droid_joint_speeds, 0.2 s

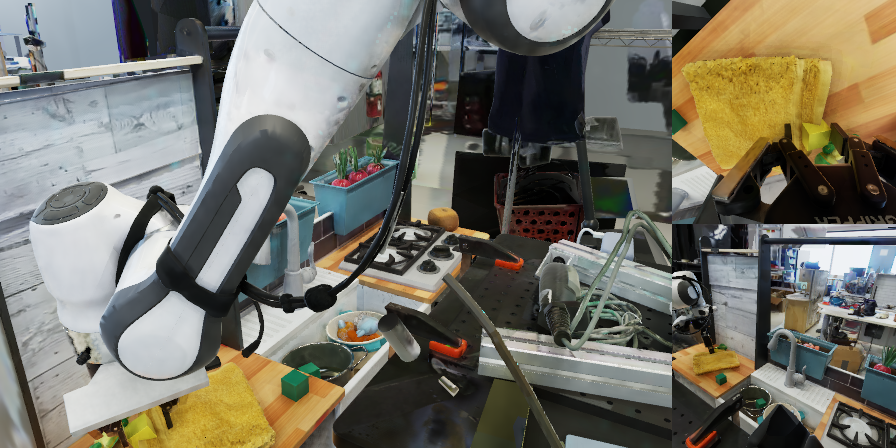R joints 49 72 -18 -79 6 147 66, 590 349 147, 12 -20 -97, 48 87 -12, 52. Camera 80 676 646, 52 -77 -37, -83 -56 0

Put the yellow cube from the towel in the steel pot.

[-0.02, 0.02, 0.01, 0.00, 0.00, 0.04, -0.03, 0.87]
